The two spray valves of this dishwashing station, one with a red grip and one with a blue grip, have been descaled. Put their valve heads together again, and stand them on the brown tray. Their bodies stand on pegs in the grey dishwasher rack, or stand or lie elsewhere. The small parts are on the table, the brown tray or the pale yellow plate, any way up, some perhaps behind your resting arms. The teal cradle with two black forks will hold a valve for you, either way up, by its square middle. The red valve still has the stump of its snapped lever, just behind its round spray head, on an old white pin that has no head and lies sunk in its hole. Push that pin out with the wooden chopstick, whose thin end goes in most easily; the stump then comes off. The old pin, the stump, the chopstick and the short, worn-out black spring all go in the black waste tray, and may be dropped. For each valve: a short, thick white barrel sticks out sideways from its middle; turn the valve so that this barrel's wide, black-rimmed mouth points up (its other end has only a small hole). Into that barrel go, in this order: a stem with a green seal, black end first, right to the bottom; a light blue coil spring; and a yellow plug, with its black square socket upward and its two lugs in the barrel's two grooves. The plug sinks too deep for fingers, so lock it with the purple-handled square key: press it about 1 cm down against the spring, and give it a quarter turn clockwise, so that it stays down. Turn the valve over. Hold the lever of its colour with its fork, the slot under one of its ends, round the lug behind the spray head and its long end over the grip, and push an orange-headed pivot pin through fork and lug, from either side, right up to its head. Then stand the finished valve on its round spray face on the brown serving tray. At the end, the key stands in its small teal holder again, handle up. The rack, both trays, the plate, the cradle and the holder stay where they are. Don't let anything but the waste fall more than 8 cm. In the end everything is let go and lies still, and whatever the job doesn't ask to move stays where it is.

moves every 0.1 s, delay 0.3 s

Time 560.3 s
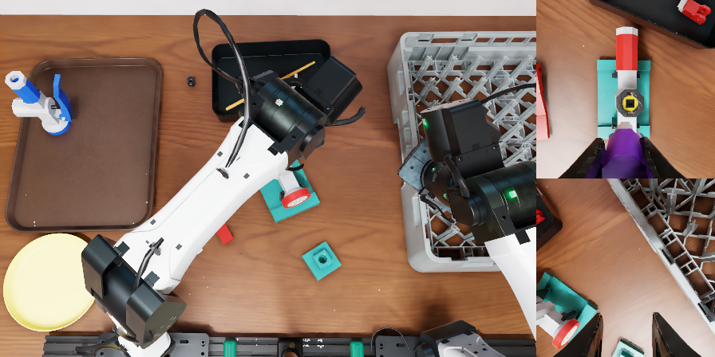C570 R559664317505588547581523447028 L503667330490592538590492542020

L503523506496501502490
L504522503496502502490
L502526500495502503490
L501529499495502504490
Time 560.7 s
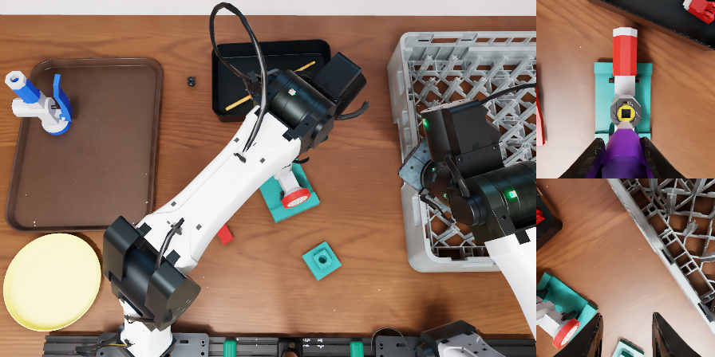C570 R559664317505588547581523447028 L505672333488593535590495543020

L500532497494502505490
L500531496494502505490
L500527497494502505490
L499525497494502504490
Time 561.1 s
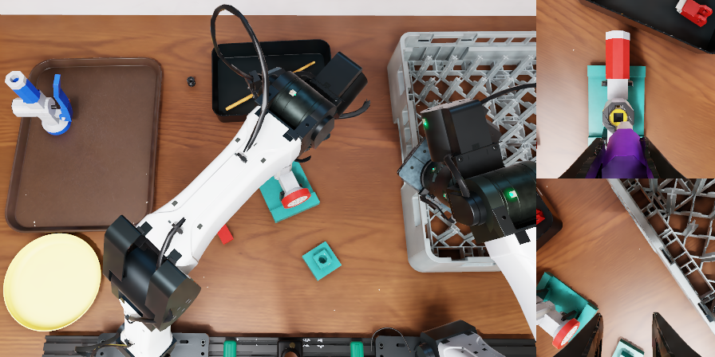C570 R559664317505588547581523447028 L505673334489592536590494542020

L499524497494502504490
L499524497494502504490
L499524497494502504490
L499524497494501504490
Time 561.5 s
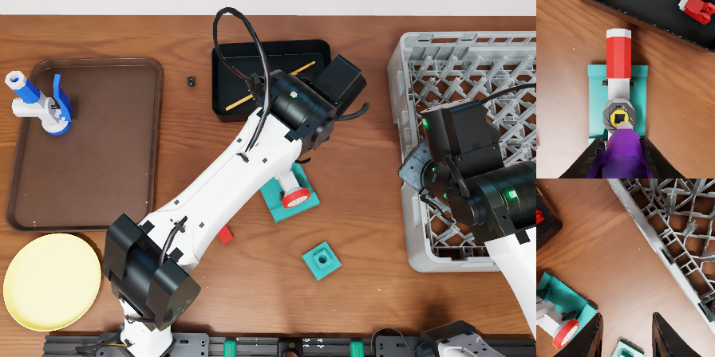C570 R559664317505588547581523447028 L505674334489593536590494542020

L500520497495501504490
L501512498497501502490
L501505499
hold
hold
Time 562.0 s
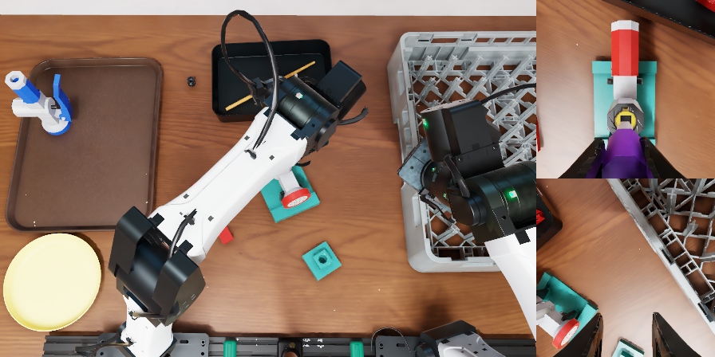C570 R559664317505588547581523447028 L505680334485593532591500542020

hold
L500503500
L500506500499500499490
L499507499
L500507500
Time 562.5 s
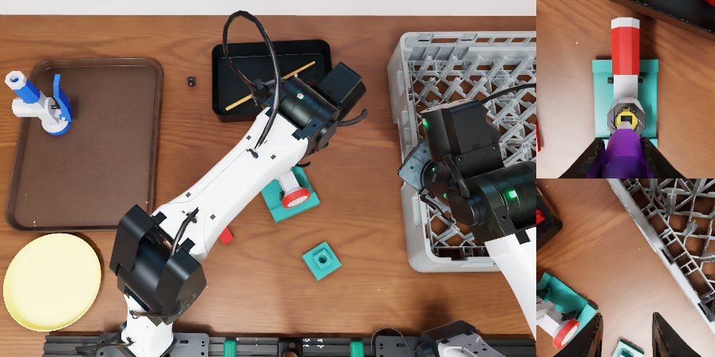C570 R559664317505588547581523447028 L505681334486594532591500541020

L500505500
hold
hold
hold
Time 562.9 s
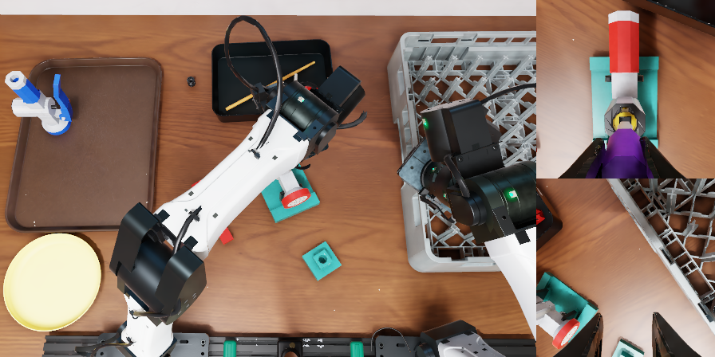C570 R559664317505588547581523447028 L506684334486594531591500541020

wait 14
L499500501500500499490
L499502501
L499504500
L499505499
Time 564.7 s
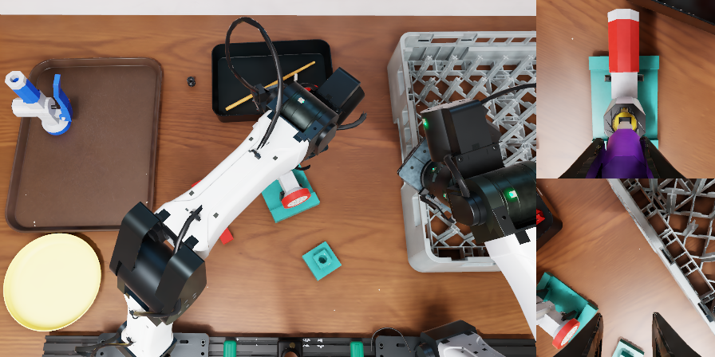C570 R559664317505588547581523447028 L506684334486594531591500541020

L500505499
L500502499
L500502499
L500505500
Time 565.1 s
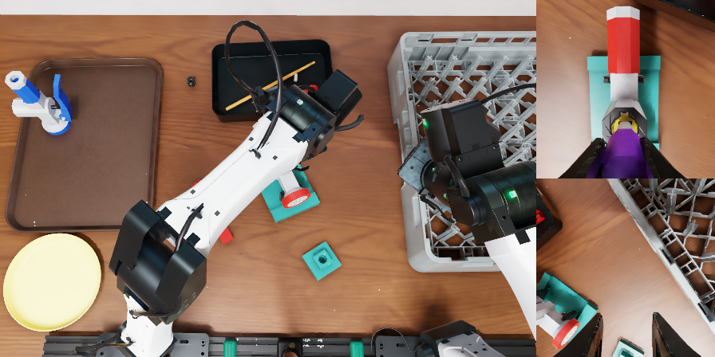C570 R559664317505588547581523447028 L505687334487594530591500541020

L500506499
L501507498
L502507498
L502507497499501500490
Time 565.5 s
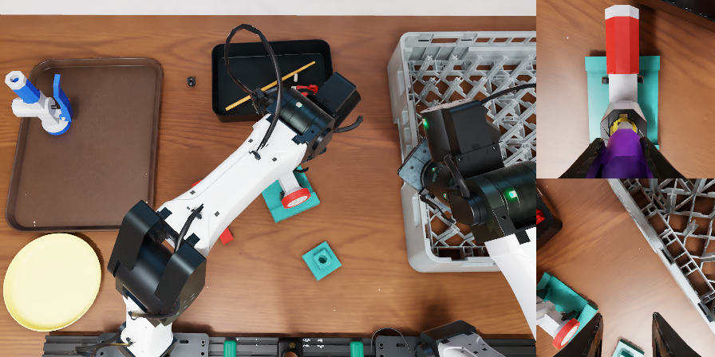C570 R559664317505588547581523447028 L506688334487594531591499541020

L502506497
L501505498
L501504498
L501504498
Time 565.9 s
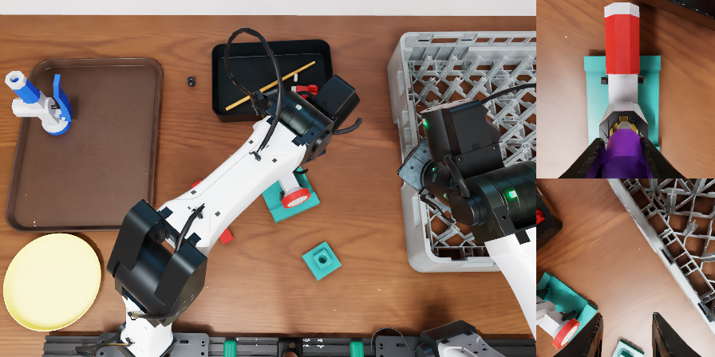C570 R559664317505588547581523447028 L505689334488594531591499541020

L502504498
L501504498
L501504498
L501504498
L501503498
L501502498
L501502498
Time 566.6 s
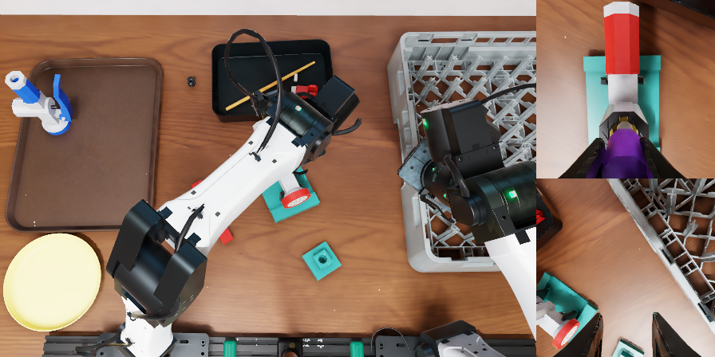C570 R559664317505588547581523447028 L505689334488594531592499540020

L501502498
L501502498
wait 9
L499503501500508501490
L498504501500516501490
L499503500500523501490
L500503500499527502490
L500503500499529502490
L500503500499530501490
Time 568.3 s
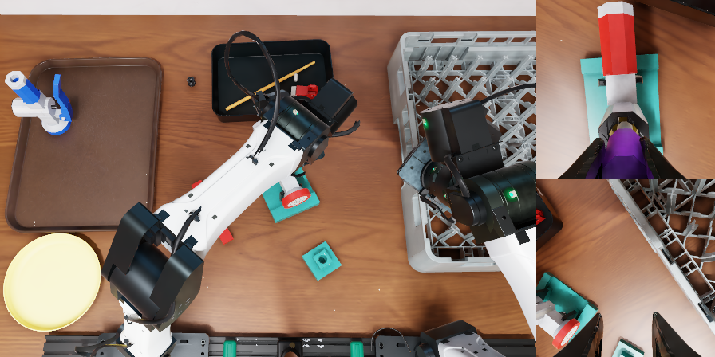C570 R559664317505588547581523447028 L506690334491594534595498530020

L500503500499531501490
L500503500498531502490
L500503500499531502490
L501503500499531502490
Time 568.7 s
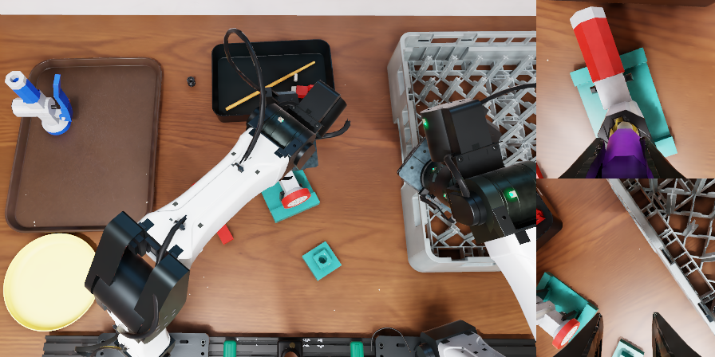C570 R559664317505588547581523447028 L506690334501593536600498503020

L500503500500531502490
L500503500500531502490
L500503500500531501490
L500503500500531501490
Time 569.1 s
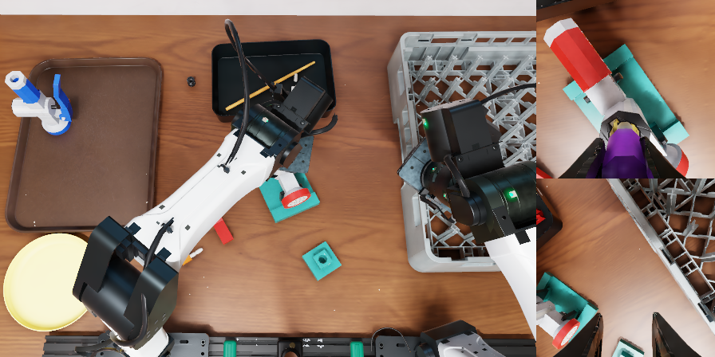C570 R559664317505588547581523447028 L506690334509594534597499477020

L501501500501531501490
L502499501501532501490
L503497502502532501490
L504494504503532500490
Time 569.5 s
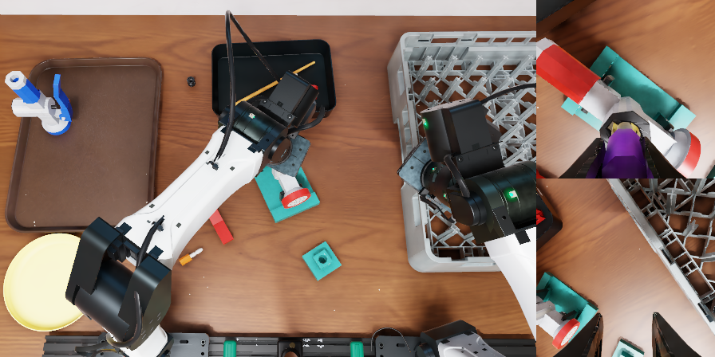C570 R559664317505588547581523447028 L506690334518594529587499451020

L504494505503531500490
L504494506503531500490
L504494506504531500490
L504494506504531500490
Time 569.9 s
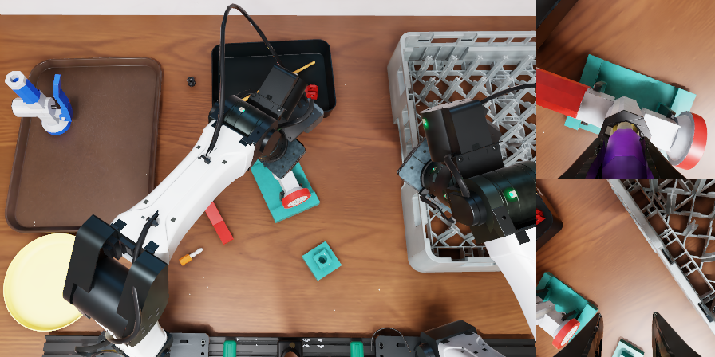C570 R559664317505588547581523447028 L507690333526594524568499427020

L503494506504531499490
L503495506503531499490
L503490504503521499490
L503486503502510500490
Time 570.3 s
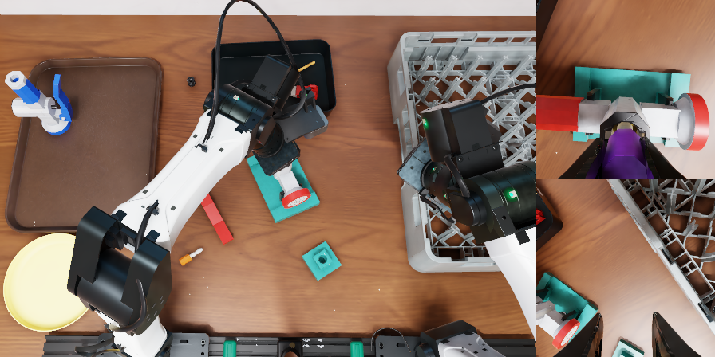C570 R559664317505588547581523447028 L507689333531594514541500409020

L502481502502503500490
L502479503
L503472505
L504466506503500498490
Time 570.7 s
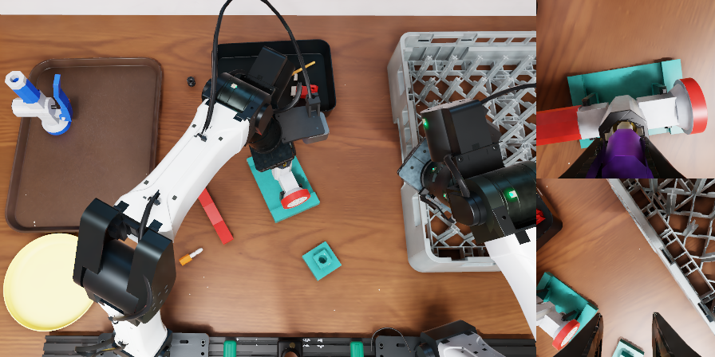C570 R559664317505588547581523447028 L506689332533594508527499404020

L505468507504500497490
L506475509505500496490
L505482508505500497490
L505483507505500497490
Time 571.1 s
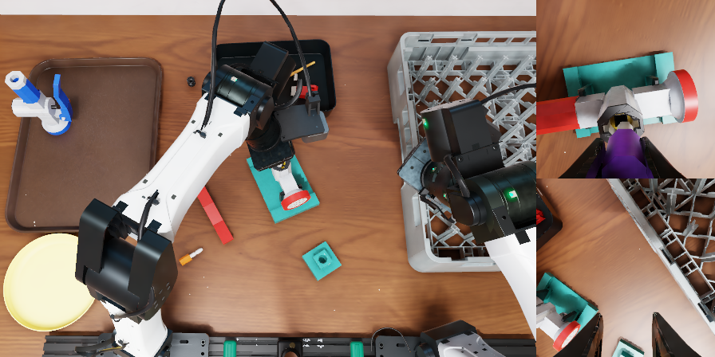C570 R559664317505588547581523447028 L506685331530595506527497404020

L505484507505500497490
L504484507504500497490
L503485506504500498490
L504488505504500498490
